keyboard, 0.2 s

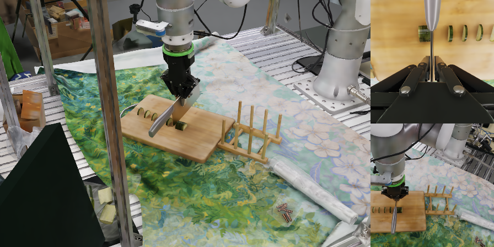R -11 742 1158, 5 100 7, -86 1 51, 5. Camera 845, 0 58 81, 100 0 0

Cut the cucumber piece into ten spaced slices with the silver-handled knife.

> a1 r3 w1 x5
